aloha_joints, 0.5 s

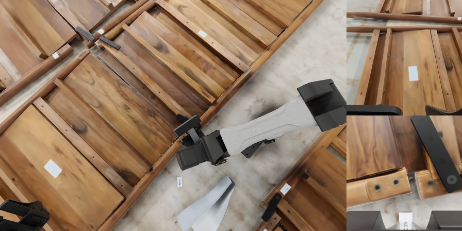R joints 63 88 49 -45 18 73, 126 -111 18, 32 -5 -94, -20 -98 -1, 18. L joints 1 71 71 -40 -1 -1, 338 336 229, 77 2 -64, 3 -100 0, 73. Camera 146 -1 753, 20 -20 -96, -73 -69 -1
[0.014, 1.240, 1.238, -0.691, -0.013, -0.012, 0.99, 1.098, 1.534, 0.851, -0.783, 0.315, 1.282, 0.24]

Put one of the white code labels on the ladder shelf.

[0.014, 1.240, 1.238, -0.691, -0.013, -0.012, 0.99, 1.030, 1.459, 1.088, -1.068, 0.308, 1.189, 0.15]
